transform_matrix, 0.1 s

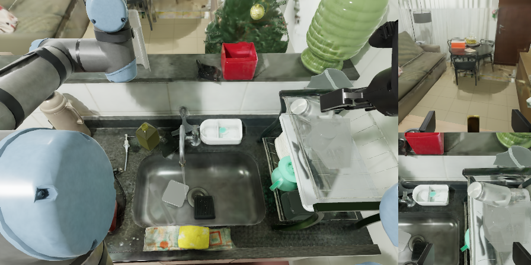R 373 -339 547, 49 -2 -87, -1 -100 2, 88. L 807 206 567, 92 24 -32, 25 -97 -1, 87. Camera 83 -30 901, 55 -2 -84, -3 -100 1
right matrix: 0.874 -0.005 0.486 0.373 0.005 -1.000 -0.019 -0.339 0.486 0.019 -0.874 0.547; gripper: 0.088
left matrix: 0.309 0.247 0.918 0.807 0.074 -0.969 0.236 0.206 0.948 -0.005 -0.318 0.567; gripper: 0.087

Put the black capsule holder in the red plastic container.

left matrix: 0.380 0.247 0.891 0.790 0.095 -0.969 0.228 0.208 0.920 -0.001 -0.392 0.587
